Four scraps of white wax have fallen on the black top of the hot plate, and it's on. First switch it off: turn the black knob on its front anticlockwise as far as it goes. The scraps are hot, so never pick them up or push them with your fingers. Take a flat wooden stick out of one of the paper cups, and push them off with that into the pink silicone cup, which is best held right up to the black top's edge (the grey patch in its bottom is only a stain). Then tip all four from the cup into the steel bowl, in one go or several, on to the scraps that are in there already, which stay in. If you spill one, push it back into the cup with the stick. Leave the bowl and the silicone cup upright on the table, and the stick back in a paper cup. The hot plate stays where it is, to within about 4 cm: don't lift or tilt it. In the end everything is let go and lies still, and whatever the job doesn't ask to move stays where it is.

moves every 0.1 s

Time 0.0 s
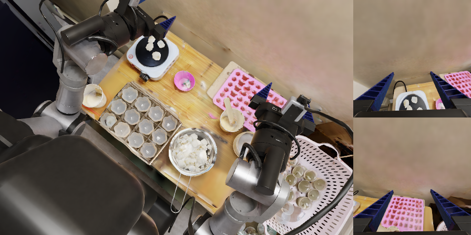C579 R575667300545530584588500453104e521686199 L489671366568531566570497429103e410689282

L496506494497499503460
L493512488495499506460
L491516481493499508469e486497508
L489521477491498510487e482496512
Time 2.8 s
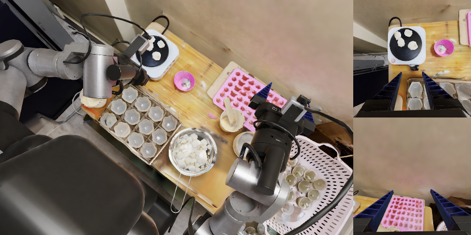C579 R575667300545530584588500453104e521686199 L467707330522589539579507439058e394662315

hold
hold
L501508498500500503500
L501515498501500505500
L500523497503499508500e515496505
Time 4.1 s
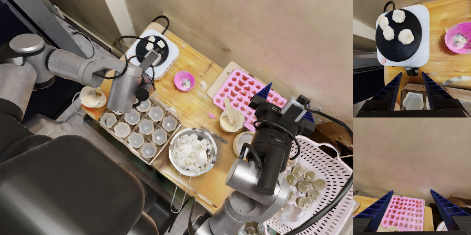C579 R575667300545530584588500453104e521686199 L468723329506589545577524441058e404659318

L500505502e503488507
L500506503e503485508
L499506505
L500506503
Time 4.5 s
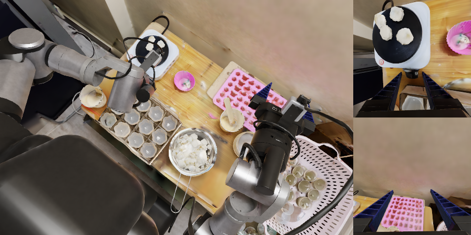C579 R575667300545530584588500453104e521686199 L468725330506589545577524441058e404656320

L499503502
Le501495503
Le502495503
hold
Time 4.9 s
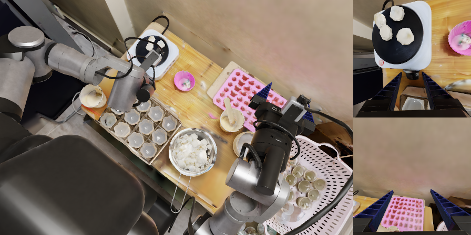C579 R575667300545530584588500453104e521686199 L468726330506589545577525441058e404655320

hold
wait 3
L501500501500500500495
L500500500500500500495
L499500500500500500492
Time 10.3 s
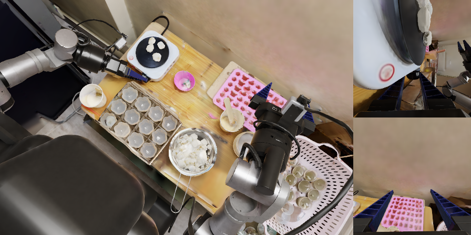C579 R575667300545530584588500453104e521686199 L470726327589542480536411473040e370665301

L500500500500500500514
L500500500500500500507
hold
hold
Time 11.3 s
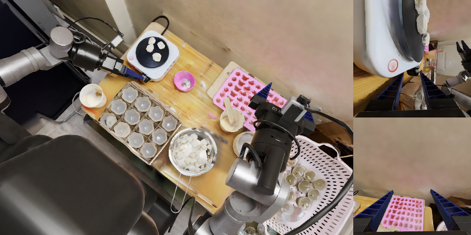C579 R575667300545530584588500453104e521686199 L466723329589542481536411472047e368662301

L482470503504503501500
L500459499507506501500
L518453494510509501500
L533457489512510501500
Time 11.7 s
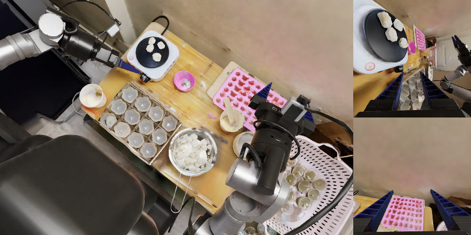C579 R575667300545530584588500453104e521686199 L468707329586547478535416459047e364653305

L539463486512510502500
L537477483509509502500
L535488485507507501500
L533494484506506501500
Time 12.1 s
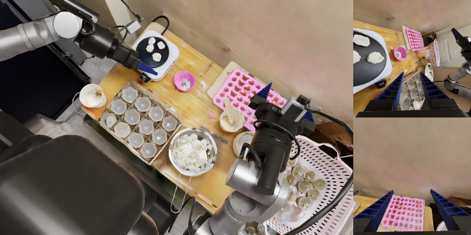C579 R575667300545530584588500453104e521686199 L483698324582552476533423445047e370648312

L520495490504503500500
L520496490504503500500
L527499487505505501500
L534495484505506501500
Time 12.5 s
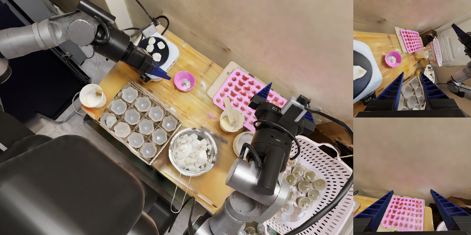C579 R575667300545530584588500453104e521686199 L494696320580554476530428438047e378649316

L520498490503503501500
L520498490504503500500
L527499488505504501500
L534496485506506501500
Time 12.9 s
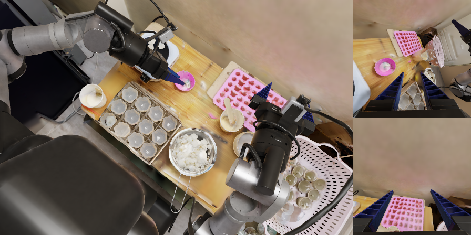C579 R575667300545530584588500453104e521686199 L505695316578557475527433431047e387650319

L519499492504504501500
L519498491503503501500e521506502
L527499489505504502500e530506503
L534495486506505501500
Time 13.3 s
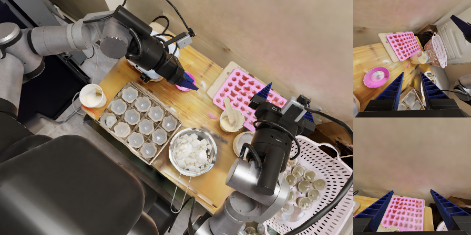C579 R575667300545530584588500453104e521686199 L515694312576560475524438425047e398652321

L519499493503503501500
L518500492503503501500
L522501492504503502500
L523498489504503501500
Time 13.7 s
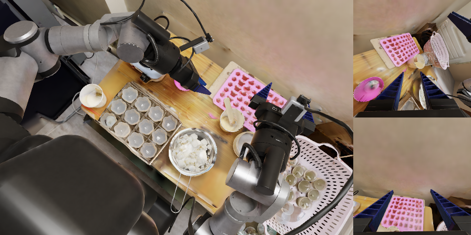C579 R575667300545530584588500453104e521686199 L524693308575562475522442422047e408651322

L517499494504502501500
L513500494503503501500
L511500496
L509501497502501501500
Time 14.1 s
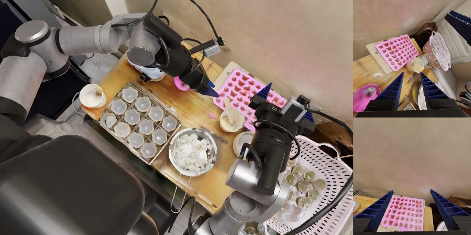C579 R575667300545530584588500453104e521686199 L530692306573563475519446418047e415650322

L507501497
L506501497501501501500
L506502497
L506501497501501501500
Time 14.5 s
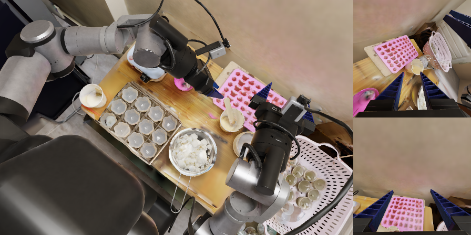C579 R575667300545530584588500453104e521686199 L533692305573564475519447417047e418650321

L506501497502501501500
L503501499
L500502499e501505498
L499503500e500505498
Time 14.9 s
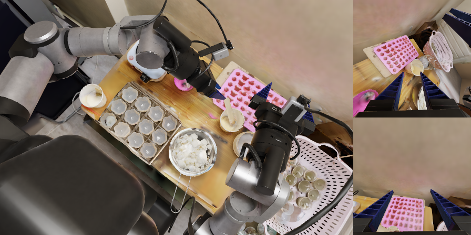C579 R575667300545530584588500453104e521686199 L535692304572565476519449416047e420650321

hold
hold
hold
L504508497
L508515494
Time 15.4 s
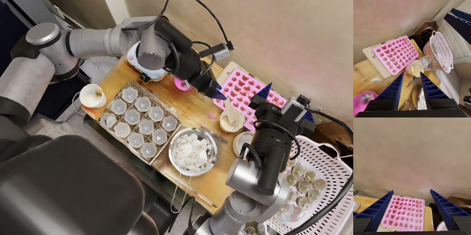C579 R575667300545530584588500453104e521686199 L536694304572565476519449416047e421651320

L509518492
L509516493
L507514494
L505511495
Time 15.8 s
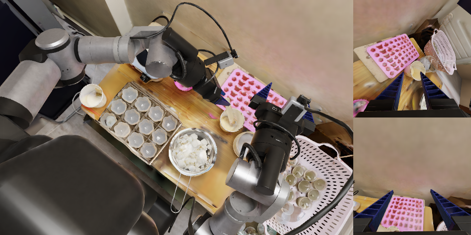C579 R575667300545530584588500453104e521686199 L539700301572565476519448416047e425654318

L504509497
L504508497
L504507497
L503507496
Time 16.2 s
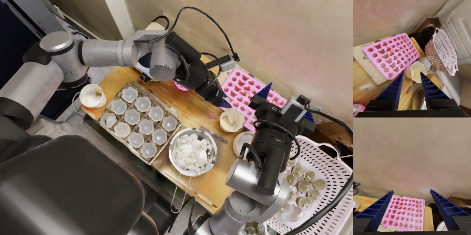C579 R575667300545530584588500453104e521686199 L541702300572565476519448416047e427655316

L503507496
L503506497
L501504499
L500502500
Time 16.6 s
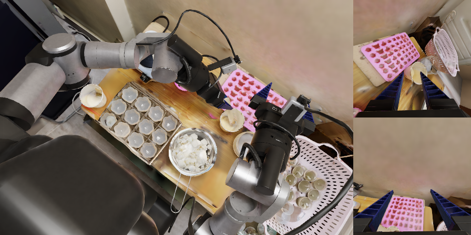C579 R575667300545530584588500453104e521686199 L542704299572565476519448416047e428656316

hold
hold
L500501499499501500460
L500501499499501500460
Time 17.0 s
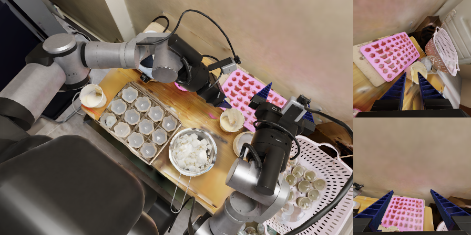C579 R575667300545530584588500453104e521686199 L542704299572565475518448416033e428656316

L500500500500500500467
L500499500500500500486
hold
hold
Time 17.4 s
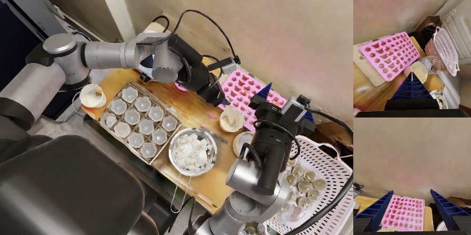C579 R575667300545530584588500453104e521686199 L542705299572565475518448416002e428656316

hold
L498492504
L496484507
Re511496491 L494473511
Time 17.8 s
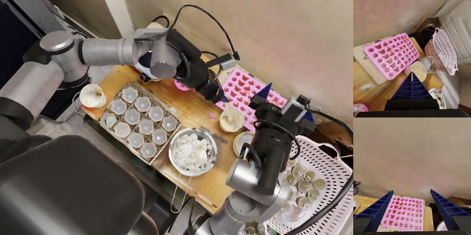C579 R575667300545530584588500453104e521686199 L540700301572565475518448417002e427654317

Re513495489 L493468512
L495473511
L495473509
L494469509
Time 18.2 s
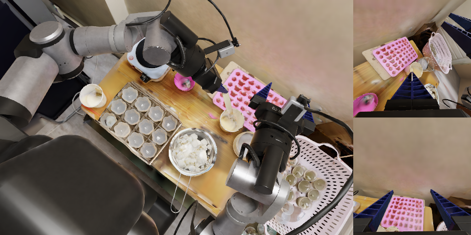C579 R575667300545530584588500453104e523685197 L538691305571565475519448417002e424649320

Re510496491 L495467510
Re511495491 L486475512501497500499
L477481515503494500499e477495507
L477486513503494501499e478497505
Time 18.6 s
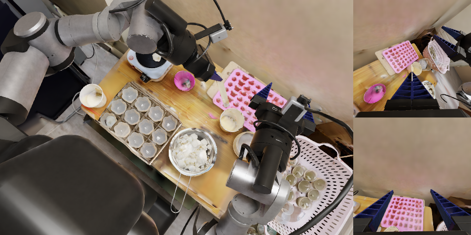C579 R575667300545530584588500453104e525684195 L532680311573566480523450417002e419644323

R493505502499498500500 L475493512503493501499
R487509504499495500500 L471498515504491501499
R485510504498494500500 L469501513504492502499
R481515505497493500500 L470499512504492501499
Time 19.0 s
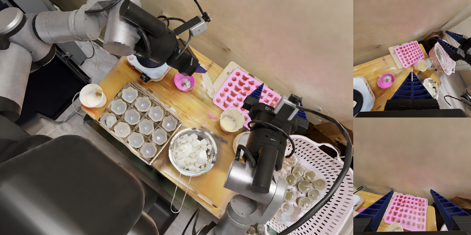C579 R570670301540531586591499458104e525684193 L520678317573568492534454418002e407642325

R474519507497490500500 L470500513504492501499
R472522507496489500500 L470500513504492502499
R484515504497494500500 L482500508503495501499
R484515505497494501500 L482500507503495501499e485501497
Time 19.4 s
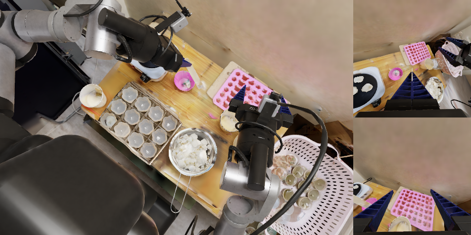C579 R560677304528535589596497471104e524685190 L509678323571570504544459420002e396640325

R476519507497491501500 L474500512503492501499e478499496
R473523507496490500500 L470499514504491501499
R484515503497494500500 L482500508502495501499
R484515503497493501500 L482501508502495502499
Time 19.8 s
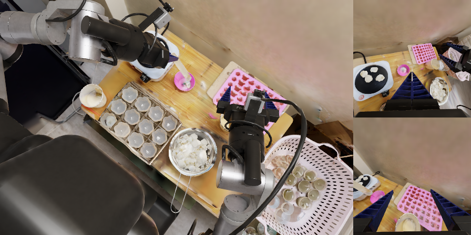C579 R550684307516539591599497484104e524685189 L499678328569571515554464424002e387638323

R476519506497491500500 L474501513503492502499
R473523507496490500500 L470501515504491502499
R482516504497493501500 L482501508503495501499
R485515504497494500500 L483501509503495502499
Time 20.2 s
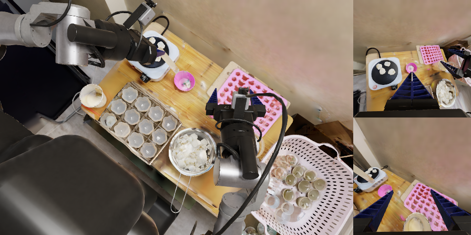C579 R542691309505542590600497496104e525684188 L490678333565572525562468428002e380634322

R477519506497491500500 L476501515503491503499
R472523507496490501500 L472502518504490503499
R485515504497494500500 L483502510502495502499e491499496
R484514504497494500500 L485503510502495503499e495502497
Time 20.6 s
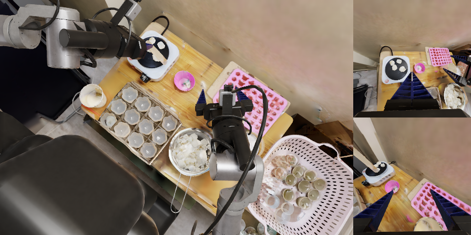C579 R532697312494546589600497508104e526684190 L480679339559573535571474435002e375631320

R477519506496491500500 L480503516503491503499
R472523507496489500500 L476503518504490504499
R485515504497494500500 L485502510502494503499
R486515503497495501500 L492501506501497502499
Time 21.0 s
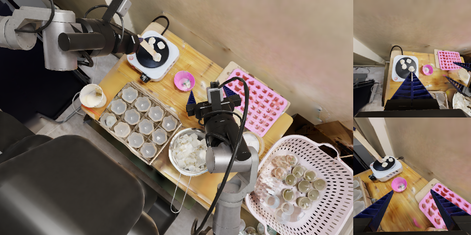C579 R522705315482549585598497522104e527683193 L472680345550574544580480443002e373630319

R481517504497493501500 L492501507501497501499
R481518504496493500500 L492501508502496501499
R486514503497494500500 L493501506501497501499
R489511502498495500500 L495502503501498501499
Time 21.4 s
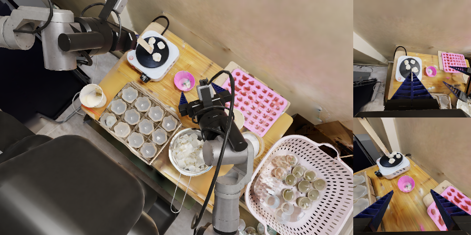C579 R514710317474552581595498532104e527683197 L469680348547574548583482447002e372629318

R492510501498497500500 L497501501
R493508501498498500500
R495507501498498500500
R496507500
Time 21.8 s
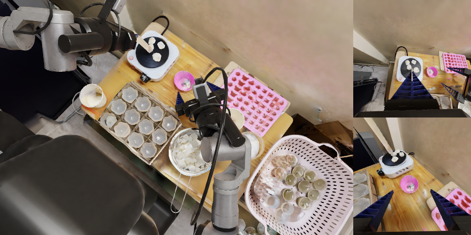C579 R511712318471553579594499535104e527683199 L469680348546574549583483447002e372629318

R496507500498498500500
R496507500
R497506500499498500500
R499506499
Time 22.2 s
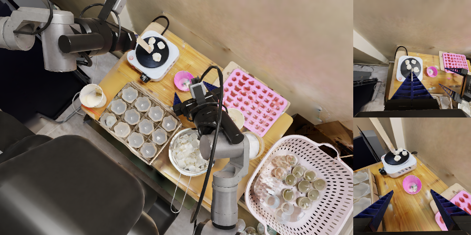C579 R509714318468554578592499539104e527683200 L469681348546574549583483447002e372629318

R502504499
R502502499
R502502498
R502502498
R502502498
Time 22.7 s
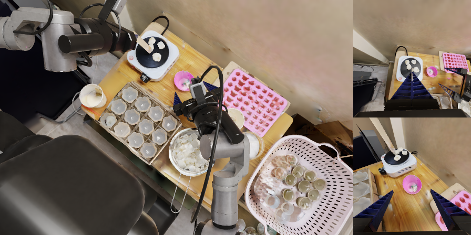C579 R509714318468554578592500539104e527683200 L469681348546574549583483447002e372629318

R502502499
hold
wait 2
R499506504
R497511508
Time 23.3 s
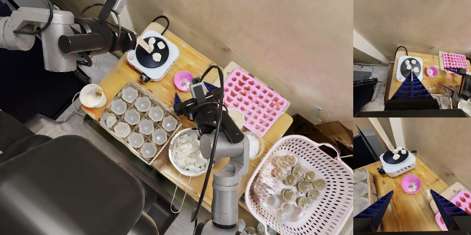C579 R509715319468554578592500538104e527682200 L469681348546574549583483447002e372629318

R493516513
R493516515
R494514512499501500500
R496511510
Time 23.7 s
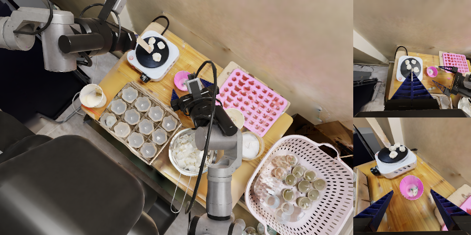C579 R506722324469555578593500538104e524683205 L469681348546574549583483447002e372629318

R495508510e503496509
R497506508e505495508
R498505506
R498505505
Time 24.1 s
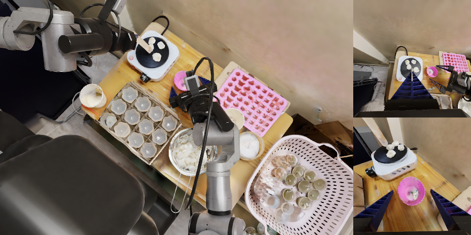C579 R505725327469555578593500537104e525682208 L469681348546574549583483447002e372629318

R497504506
R497504506
R496503506e505496506
R498502504e507495504
